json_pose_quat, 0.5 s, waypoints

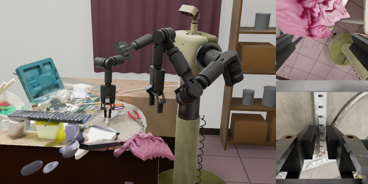R 510 -151 39, 6 3 -100, 95 -32 4, 16. L 419 410 293, 2 -1 -100, 1 -100 1, 78. Camera 949 1611 857, -32 -88 -34, -94 35 0
{"right": {"position": [0.510, -0.151, 0.039], "rotation": [0.005, 0.812, 0.582, 0.031], "gripper": 0.016}, "left": {"position": [0.419, 0.410, 0.293], "rotation": [0.004, 1.000, 0.004, 0.008], "gripper": 0.078}}

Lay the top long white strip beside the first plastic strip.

{"right": {"position": [0.498, -0.024, 0.035], "rotation": [0.040, 0.622, 0.780, 0.061], "gripper": 0.010}, "left": {"rotation": [0.003, 1.000, 0.005, 0.007]}}
